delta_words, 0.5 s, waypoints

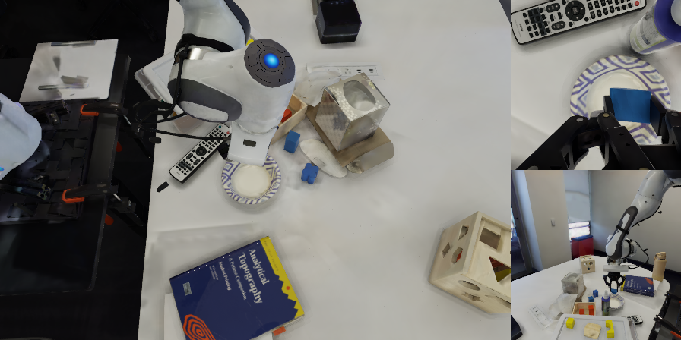R -30 649 368, -14 97 17, 83 2 56, 37. Camera 783, -1 90 44, 100 1 0

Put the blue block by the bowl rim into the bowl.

R right 11 down 52 away 3 tipright 2 close 37
